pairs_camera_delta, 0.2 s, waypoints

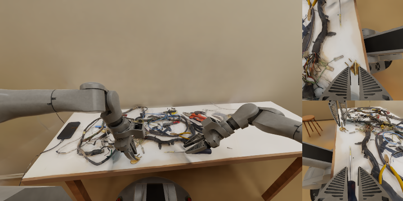R 192 257 651, -72 59 36, 3 -49 87, 30. L -84 271 601, 20 80 57, -5 59 -81, 23. Base. Camera 575, 0 -87 -50

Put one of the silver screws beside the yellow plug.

R: position x=+1 y=-13 z=-9 rotation rx=-0.3 ry=+0.2 rz=+0.0 grip=+13 | L: position x=-2 y=-9 z=-3 rotation rx=+0.4 ry=+0.0 rz=+0.1 grip=+2 | base forward=+0 left=+0 turn_left=+0.0
